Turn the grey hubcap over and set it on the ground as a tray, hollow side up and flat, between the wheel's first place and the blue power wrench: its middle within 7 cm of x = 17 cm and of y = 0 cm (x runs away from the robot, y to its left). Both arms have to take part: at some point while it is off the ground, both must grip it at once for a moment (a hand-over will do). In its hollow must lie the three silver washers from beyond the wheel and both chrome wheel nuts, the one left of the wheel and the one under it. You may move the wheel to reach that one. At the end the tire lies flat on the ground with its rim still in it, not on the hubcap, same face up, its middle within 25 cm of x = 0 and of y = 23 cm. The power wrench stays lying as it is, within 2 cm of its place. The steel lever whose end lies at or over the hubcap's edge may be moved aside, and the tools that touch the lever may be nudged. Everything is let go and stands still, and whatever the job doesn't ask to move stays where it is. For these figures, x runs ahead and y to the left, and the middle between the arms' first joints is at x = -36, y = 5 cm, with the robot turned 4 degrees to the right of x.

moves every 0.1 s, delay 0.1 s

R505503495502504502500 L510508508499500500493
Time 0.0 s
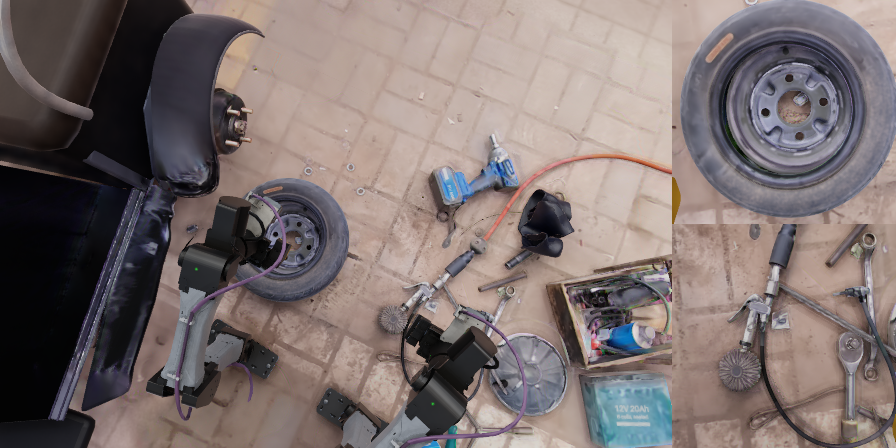C578 R554748242523589540586500449093 L458749295525588539585498448093

R510507489504509504500 L520516516499501501493
R514509485507512506500 L528524523
R510502491508509504500 L521518520
R508497493510509503492 L520516522501499501492
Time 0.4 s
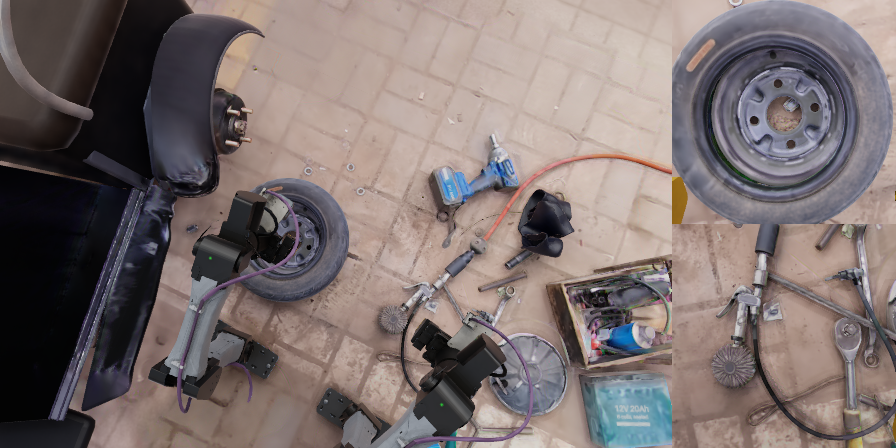C578 R558753238522590537581505441093 L464754298526590535584497445087

R509497493511510503492 L522514525502499501492
R512501488512513505500 L529520527
R508499493510510503500 L521516522
R508498495510509503500 L521516522501499500493
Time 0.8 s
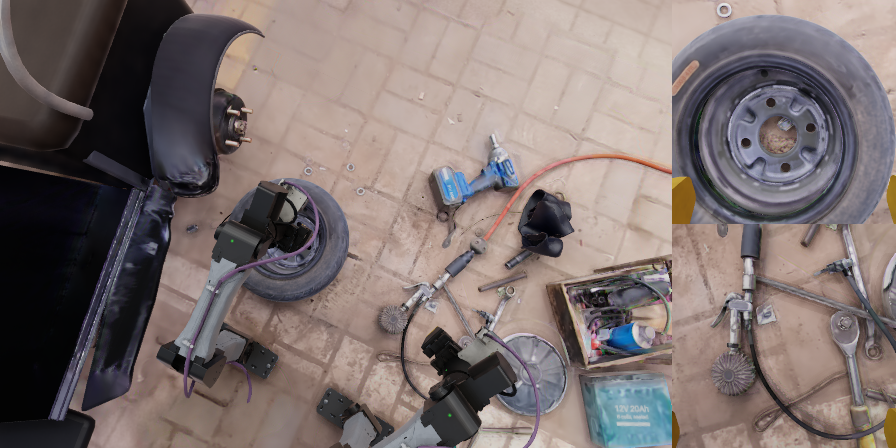C578 R561755233522589540573512433086 L472761304525591534583498444079

R509498494511510503500 L522516523501499501493
R512501489512513505500 L529521527
R509499492510510503500 L523515521
R508498494510509503493 L523511523502499500492
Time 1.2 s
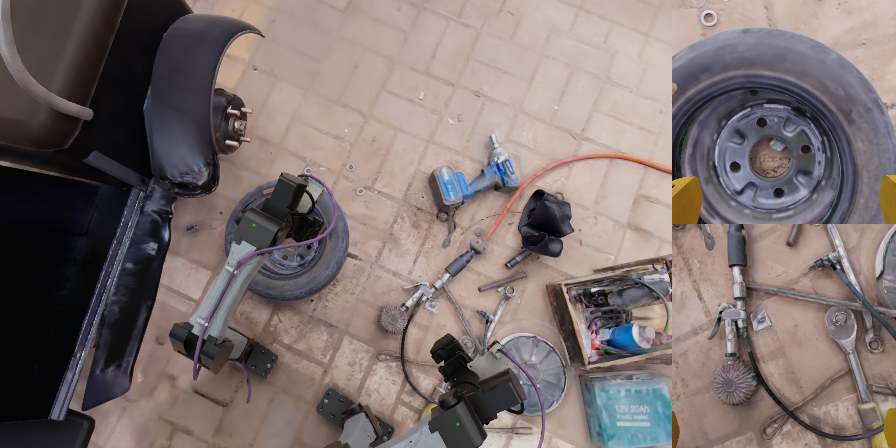C578 R565758229522588543563520425086 L479768310524592530582498443073

R509498494511510503493 L524508525503499499492
R513501489511513504500 L530513530502500500500
R509499494509509503500 L524508524
R509498495510509502500 L525507524503500500493
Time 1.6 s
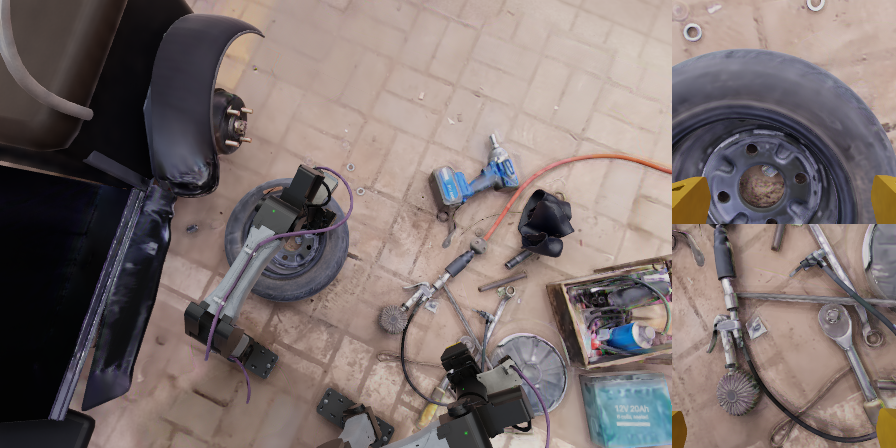C578 R569760225523586545553528420079 L485775315522593528582498443066

R510499494510510503500 L526507525504499499493
R513503489511513505500 L533511530504500499500
R509500494509509503500 L525509523
R510501495509509503492 L525510523502500500493
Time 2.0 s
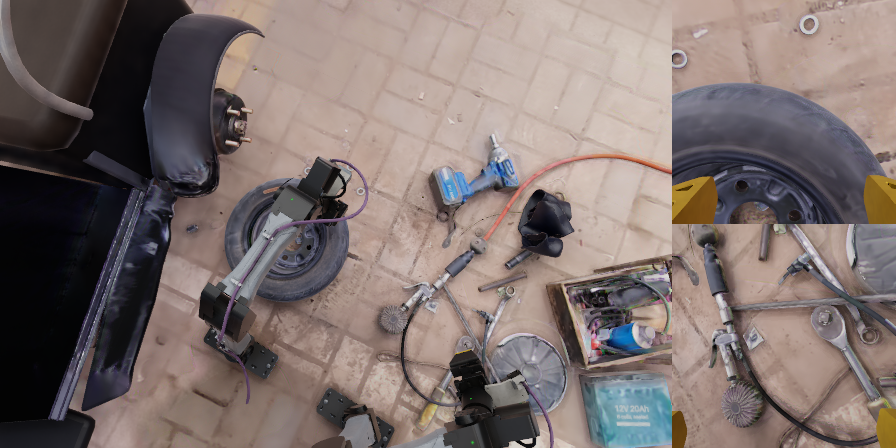C578 R572762221525584548542535416079 L493781321522594527581498442060

R512502494510510504492 L526509525502500500493
R516505489511513506500 L532512529
R512503493509510505500 L524511520
R512504495509509505500 L524513519501500501492
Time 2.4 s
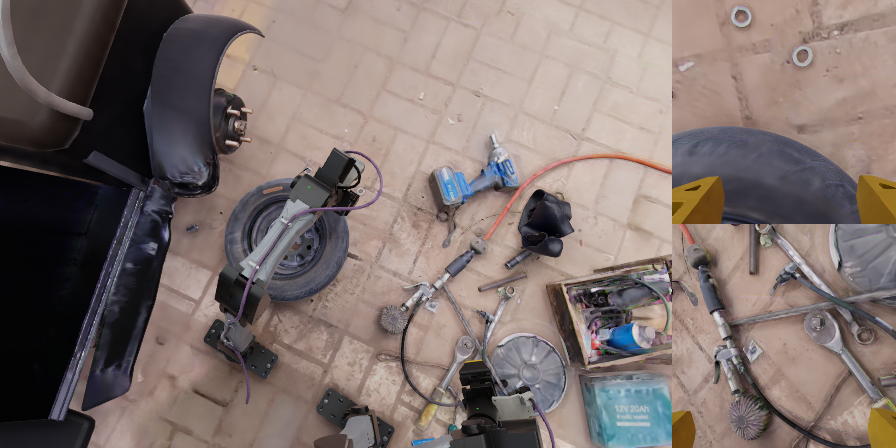C578 R576764217527582550530542414072 L500787328522594527581498441053

R513505494509510505500 L526512522501500501492
R516507490510513506500 L531515527
R512506493509510505500 L521515516
R513505493509510505492 L517521511497500504493
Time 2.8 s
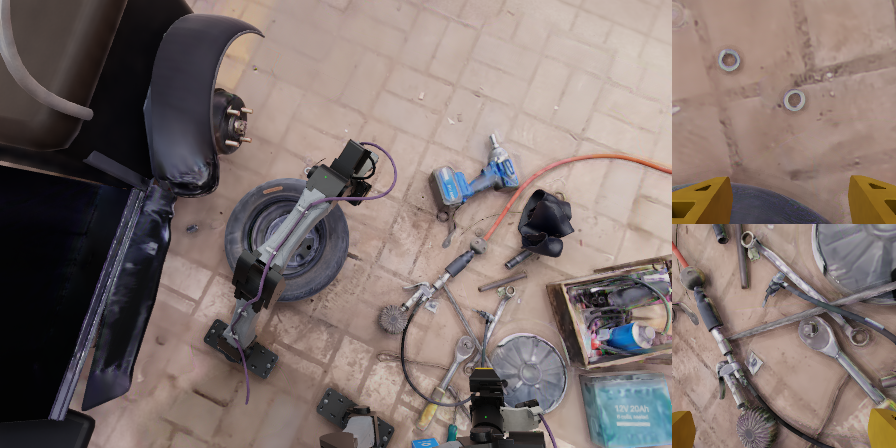C578 R579766213529581551518548414072 L509792336523593528580498440046

R515505492510511505492 L518522512496500504493
R517507490510513506500 L521524516497500504500
R517509488511514507500 L514536507494500506500
R517508489511514507500 L505545498491500508500
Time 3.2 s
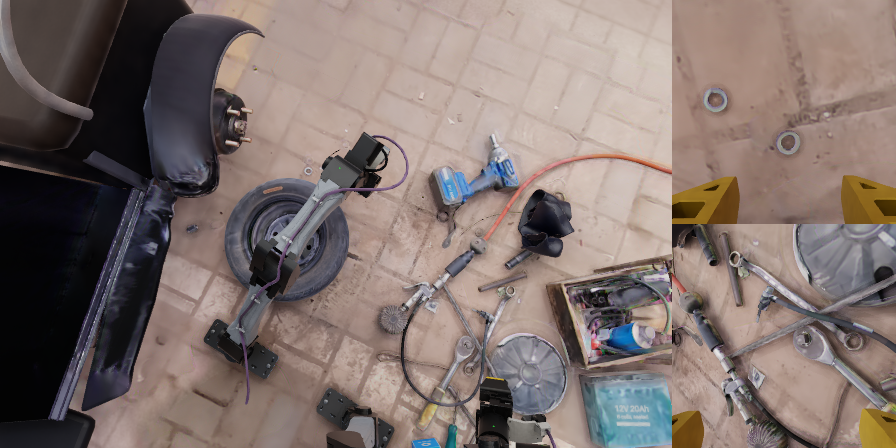C578 R583769209531579552504554416064 L516798342523593527579498439040

R518507488511514507500 L500547494490499509500
R520509486512516508493 L499532495493499507500
R523511483514519509493 L499517495495499505500
R524513481514519509492 L499503495498500503500
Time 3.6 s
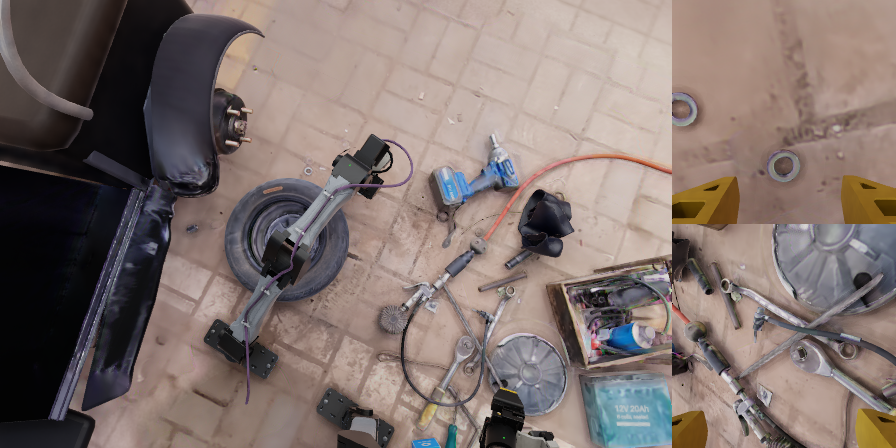C578 R589773203533578553487560421059 L517811343518596520579498439040

R524514482514519509495 L500498496
R525517483513518508495 L499500495
R525519484513517507500 L499500494498500503500
R520513489510512505500 L499500495
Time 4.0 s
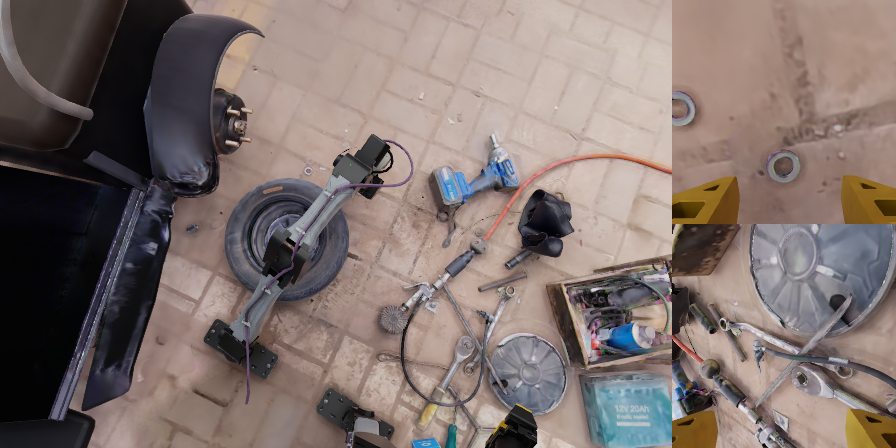C578 R596779196537576554466565432051 L517811343517597520579498439040

R517514493508508502500 L499500497
R515513496506504500500 L498505498
R514515496505503500500 L497507498
R513515496504502500500 L499506500
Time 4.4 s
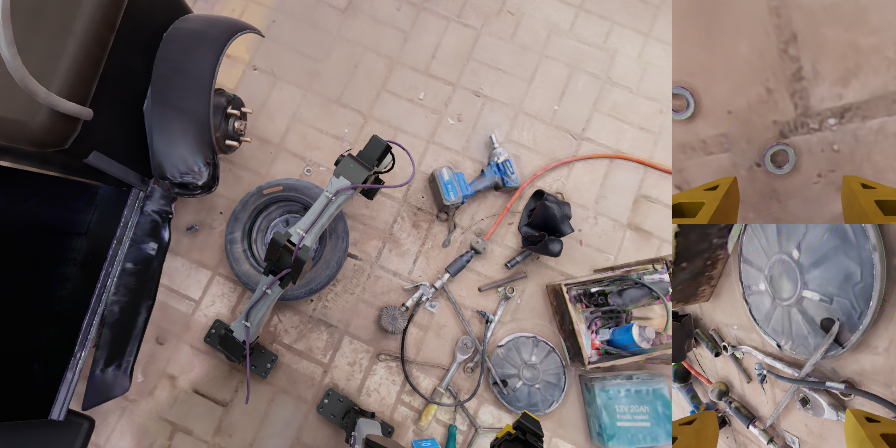C578 R600784193539575554458567439051 L517810342516597519579499439040

R511512497504501500500 L499502501
R509509498504501500500
R508508498504501500500 L501498502
R507507498504501500500 L501497502
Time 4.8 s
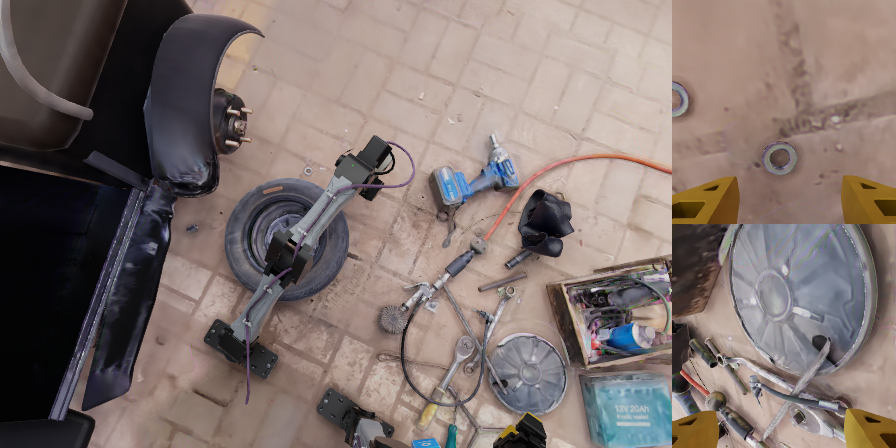C578 R604789192539574554457567440051 L517812341515597518579499439040

R506507498504501500500 L500498502
R505508498504501500500
R504506499504501500500
R503504501503500500500
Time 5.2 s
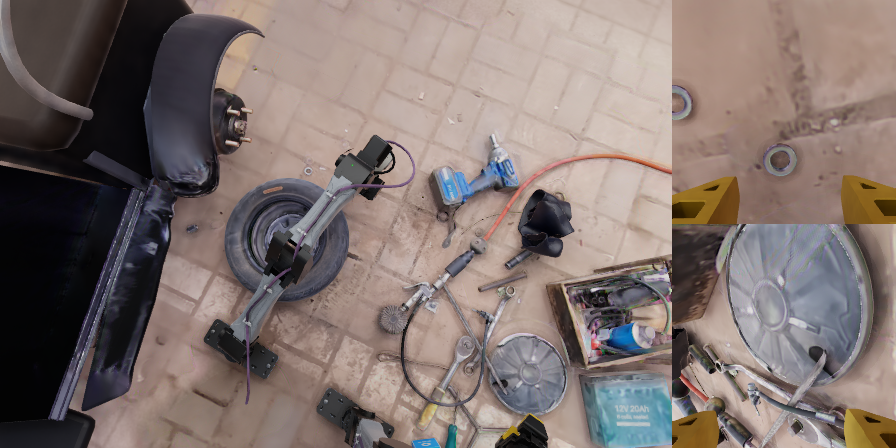C578 R605791191540574554456567440051 L517811342515597519579499439040

R502502501503500500500
R501501501503500501500
R501501502503500501500
R501501502504500501500
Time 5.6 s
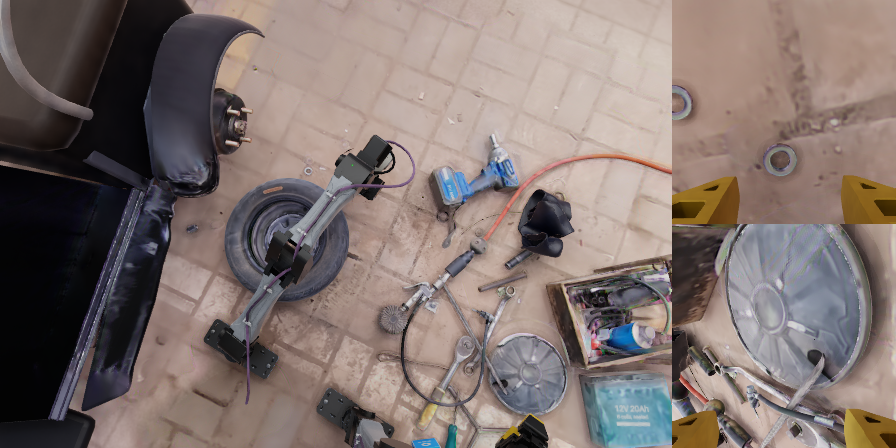C578 R605791191540574554457567440051 L517811342515597519579499439040

R501500501503500500500
L499501499
hold
L500501498
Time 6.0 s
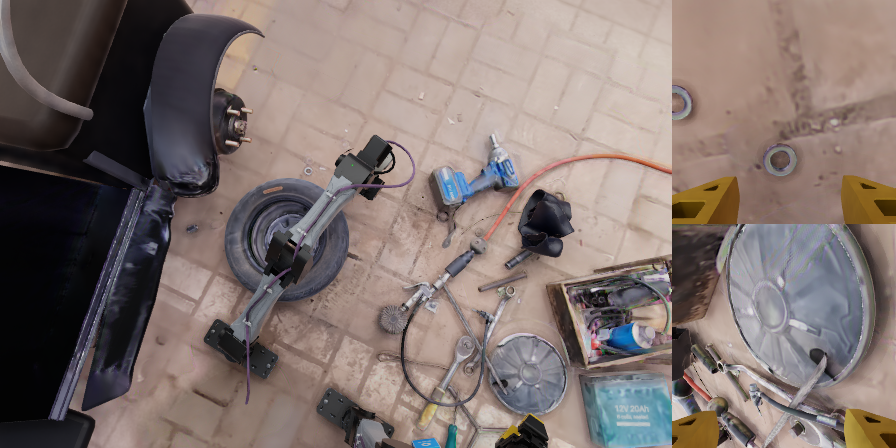C578 R605792191539573556456569442051 L517811342515597519579499439040

hold
hold
hold
L500498501
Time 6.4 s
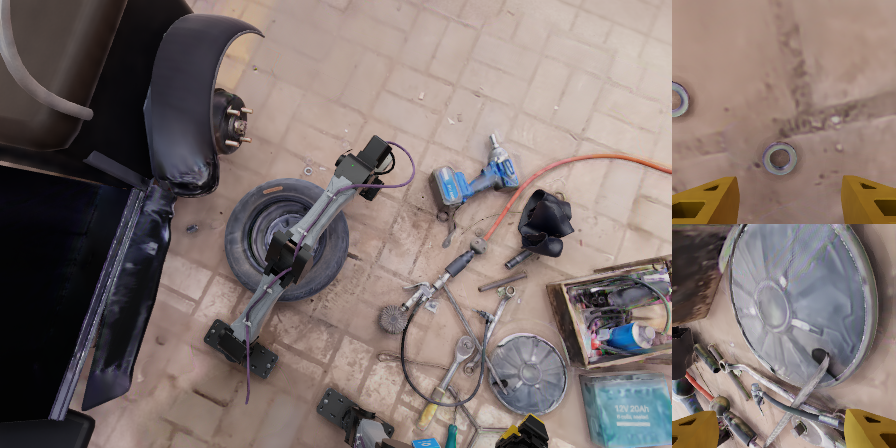C578 R606791191540572557456569442051 L517812341515597518579499439040

L500498500
R498515501499503501500 L497509499499499501500
R496530502498505502500 L494520498498499502500
R494543502497506503500 L493526499497499502500
R498531500495505501500 L498514504
R504529500494505499500 L503504509503499497500
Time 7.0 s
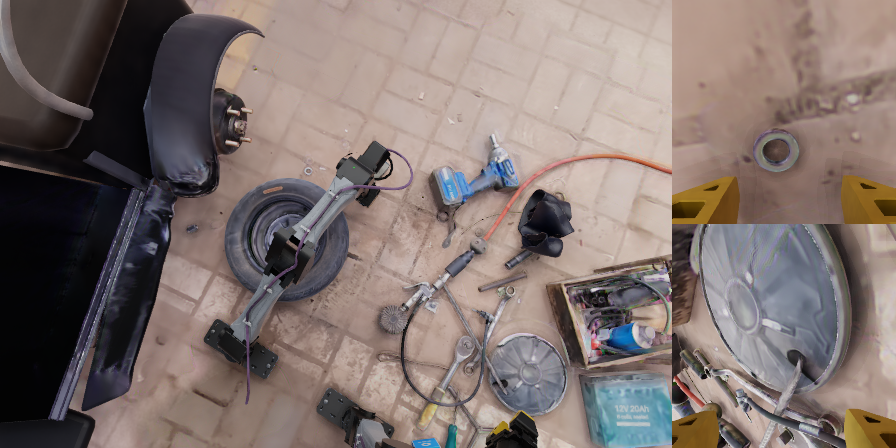C578 R602801191539573556451568445051 L514820338510599511579499439040

R506532502493505499500 L503503509504499497500
R503539503494506501500 L502504508503499498500
R503531501494505501500 L502500508503499498500
R509523503495503499500 L504497510504499497500
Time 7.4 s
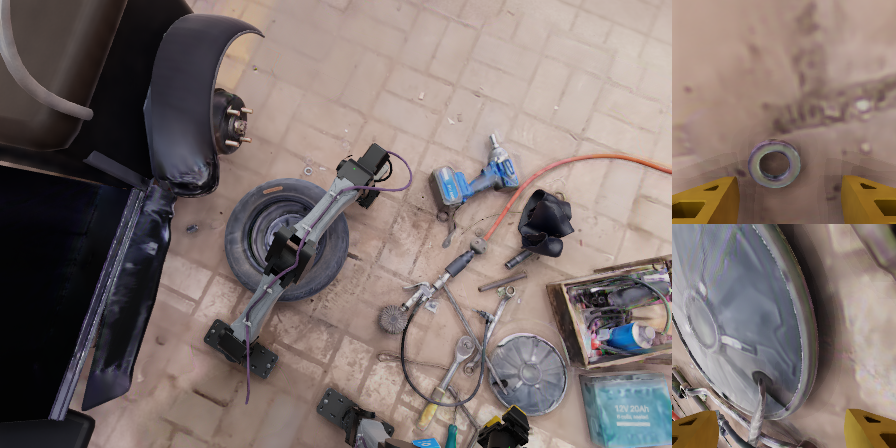C578 R602811193540576552447565446051 L514823337509599511579499439040

R514516505495502497500 L503500509504499497500
R513517507496501498500 L503502509503499497500
R509517507496501499500 L502504507503499498500
R507515505497501499500 L503501508503499497500
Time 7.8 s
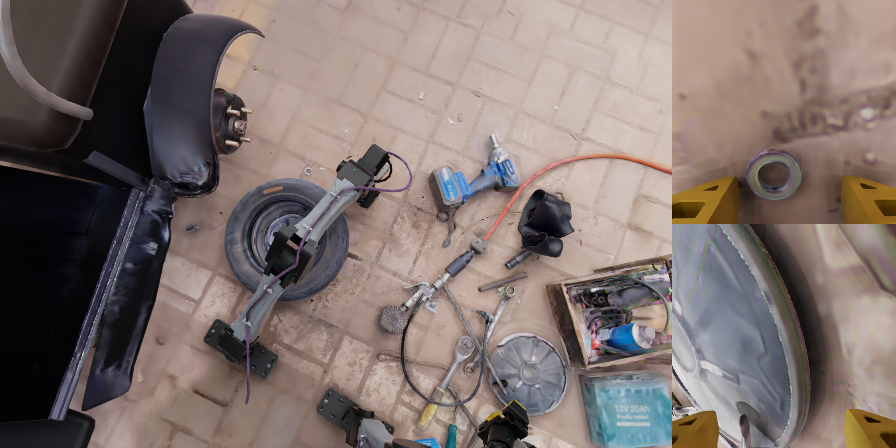C578 R605817195541576550447565445051 L514825338510599511579499439040

R506512504497501499500 L503503509503499497500
R504509503497501500500 L503503509503499498500
R504509504496501500500 L503503508503499498500
R504509504496500500500 L503503508503499498500
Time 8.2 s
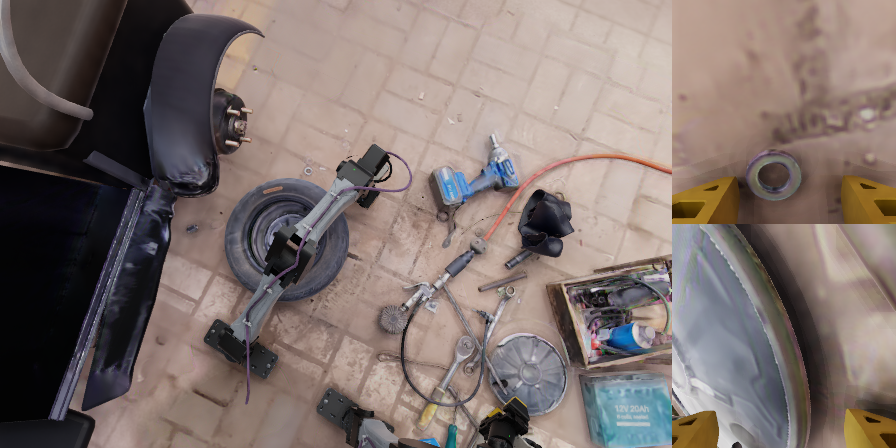C578 R606819196542576550447565446051 L515825338510599512580499439040

R504511504497500500500 L501503507503499498500
R503511504497500501500 L501503506502499498500
R503508502497501500500 L501503506
R501508502496500501500 L501503506
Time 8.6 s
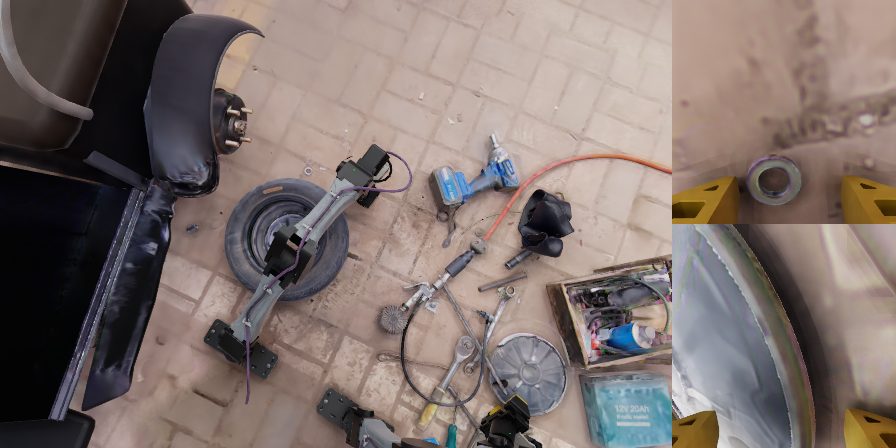C578 R608820197543575550448566446050 L515825338511599513580499439040

R500508501496500501500 L501503505
R499508501496500502500 L500503504
R499508501496500502500 L499503503
R499508501497500502500 L499503501
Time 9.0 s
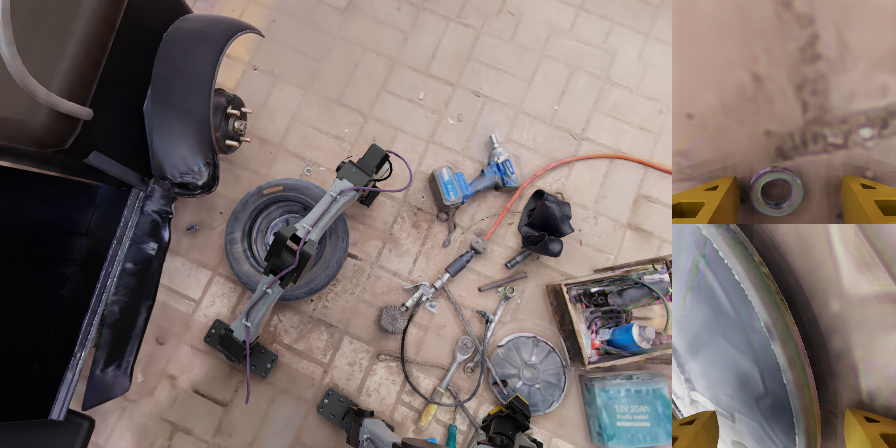C578 R608820197543575550448566446050 L515824340512598515580499440040

R498507501497500502500 L498503500
R497507500498501502500 L498503499
R497507500498501503500 L498503499
R496507499498501503500 L498503499
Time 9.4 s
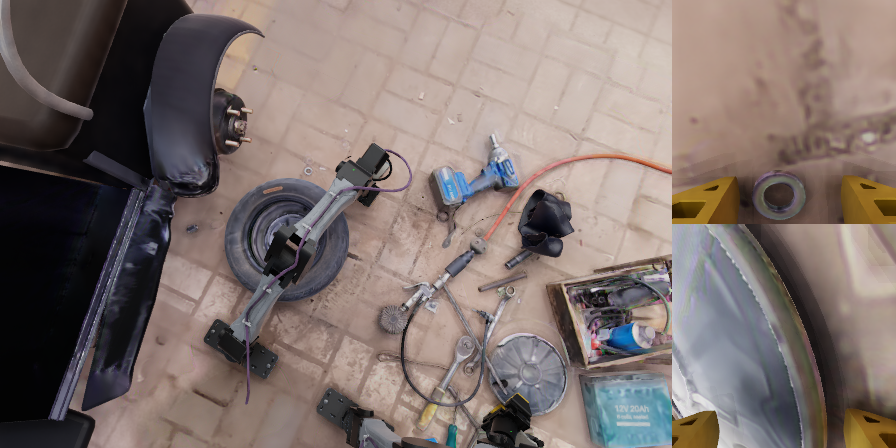C578 R609820198544575550449566445050 L516824340512598515580499440040

R496507499498500503500 L498503499
R496507499499500503500 L498503499
R496507499499500503500 L498503499
R496506499499500503500 L498503499
R498502502505500498500 L498503499499500501460
R501497505510500492500 L498503499499500501460
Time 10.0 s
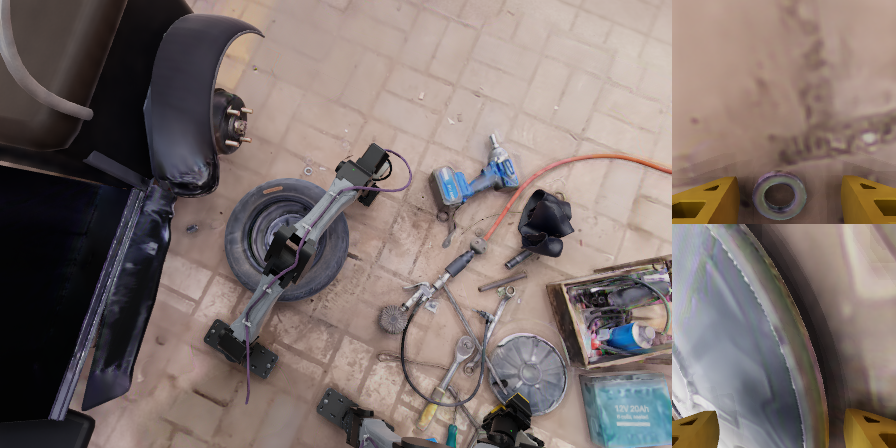C578 R609820198544575549449566445050 L515825340512598515580499440030

R502492506516500488500 L501488497500501500480
R501488506519500486500 L502473497502501499480
R500488505516500489500 L502471497502501499480
R500486506517499488500 L503457495504501497490
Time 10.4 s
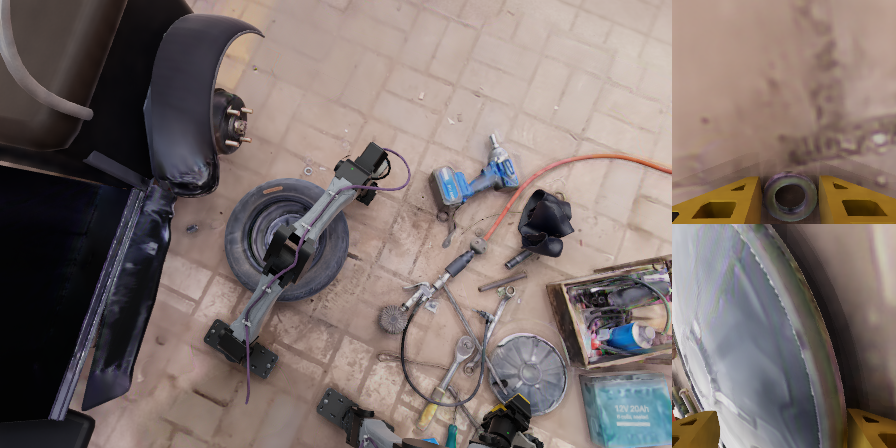C578 R610819199552564556456577453050 L515825341512598515580499440020

R500484506519498486500 L504442492506501496490
R500485506516498488500 L504442492506501496490
R499485506516497488500 L508430487509502493490
R500484505516497488500 L512425482511504491490
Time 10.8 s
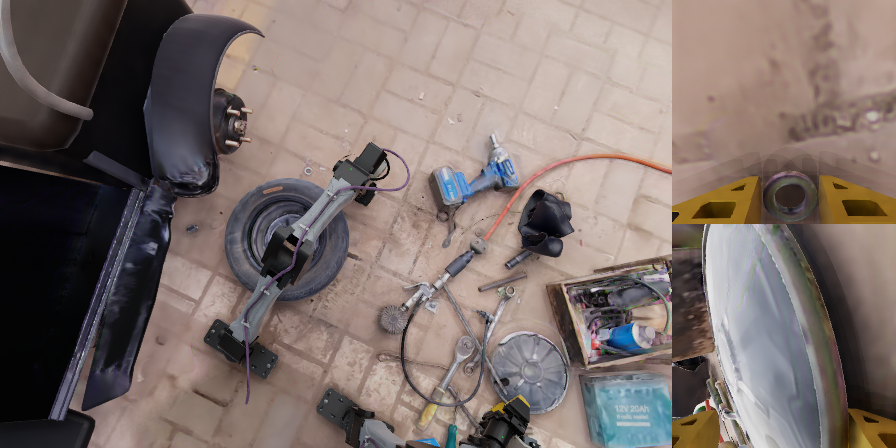C578 R611817199560550563465587464050 L514821339512598515580499441020

R499483505517497487500 L514425478512504490490
R498485505513497490500 L521422481516505487490
R497487503509497494500 L524435488515505488490
R497489502506497496500 L524436485515505488490
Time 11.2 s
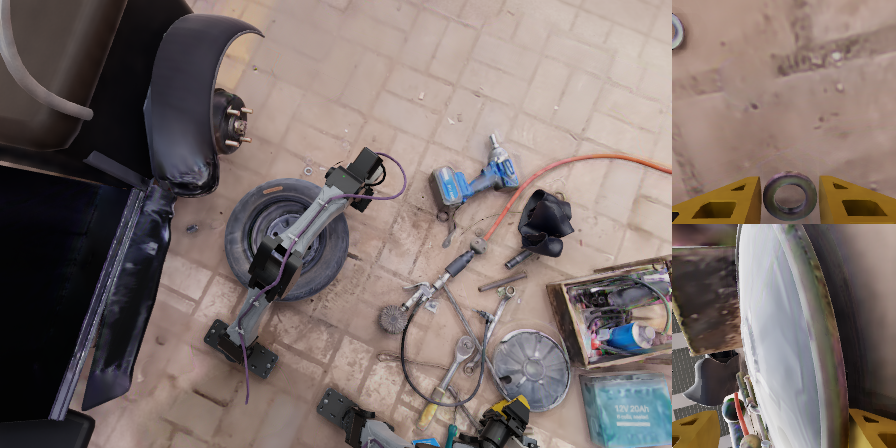C578 R611815200564537567474593474050 L512809332515597518580499440020

R497489502504497497500 L523437484515504488490
R497490502503497497460 L521433477515505488490
R496490502503497497460 L524424476516505486490
R498489502502497496470 L522432485515504487490
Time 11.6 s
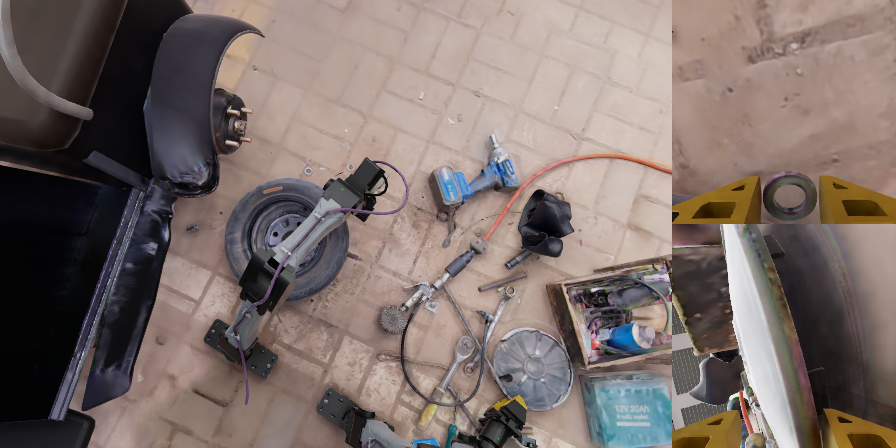C578 R611816201564536569473593477011 L515800325522595524577498436020

R500488501502497495489 L520434485515504487490
R501490501501498496490 L517437482515504488490
R501492500501499497491 L517434475515505487490
R501495500500500498491 L520427473516505486490
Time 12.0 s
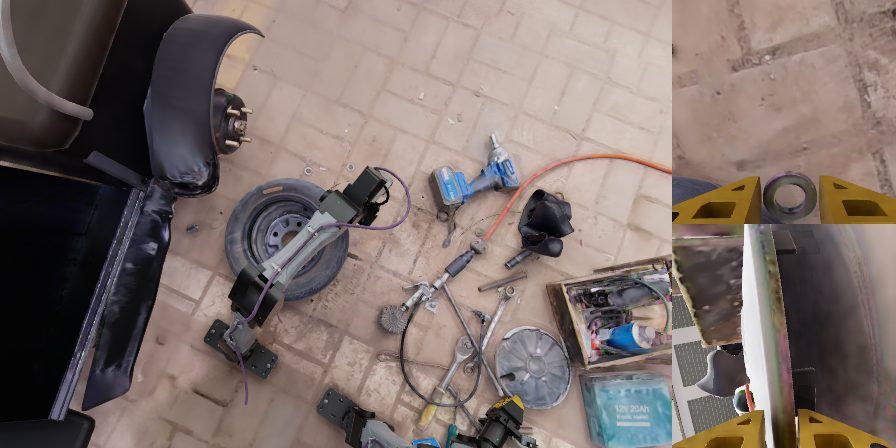C578 R611814201563532571476595478009 L517792321527592529576498435020

R501497499 L520422474518505485490
R501498499 L518423475518504485490
L515429476516503486490
L512440482514502488490
